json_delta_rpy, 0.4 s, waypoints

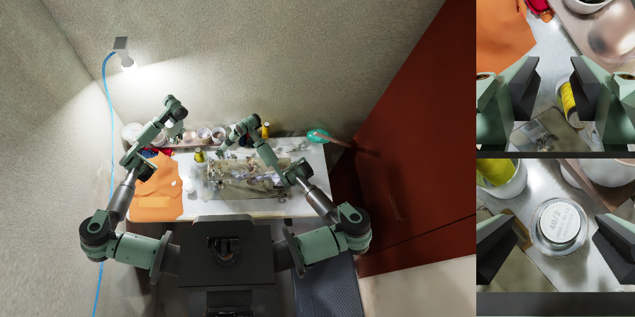R 581 33 123, 25 28 -93, 77 -64 1, 61. L 600 264 199, 5 9 -99, 82 -58 -1, 25. Camera -187 -37 1428, 48 -1 -88, -3 -100 -1

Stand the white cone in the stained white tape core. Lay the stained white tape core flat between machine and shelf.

{"right": {"position": {"x": -1.4, "y": -37.7, "z": 43.0}, "rotation": {"roll": 0.2, "pitch": 0.1, "yaw": -0.3}, "grip": 0.80}, "left": {"position": {"x": 0.1, "y": 0.0, "z": 0.0}, "grip": 0.34}}
